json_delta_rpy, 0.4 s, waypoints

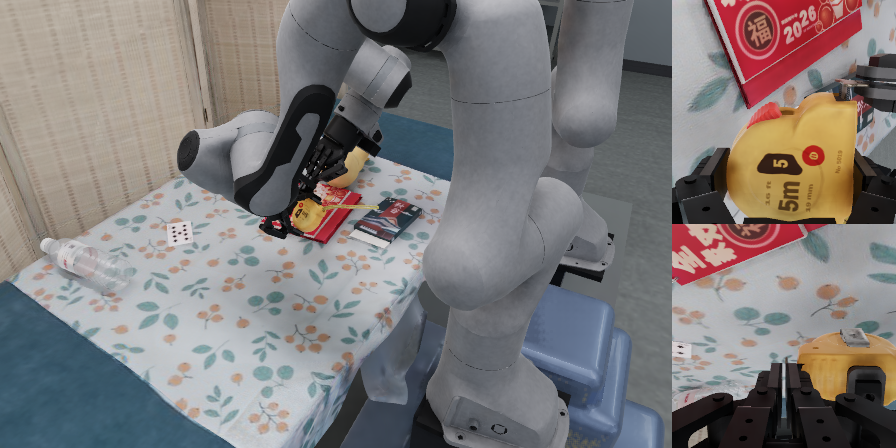R 462 9 146, 28 66 -69, -92 39 -1, 3. L 429 68 112, -26 -66 -71, -21 -68 70, 64. Camera -90 843 775, 40 -70 -59, -87 -50 0

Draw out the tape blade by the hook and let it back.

{"right": {"position": {"x": -1.7, "y": -0.1, "z": 0.0}, "rotation": {"roll": 0.1, "pitch": -0.2, "yaw": 0.2}, "grip": 0.26}, "left": {"position": {"x": 0.0, "y": 0.1, "z": 0.0}, "grip": 0.28}}
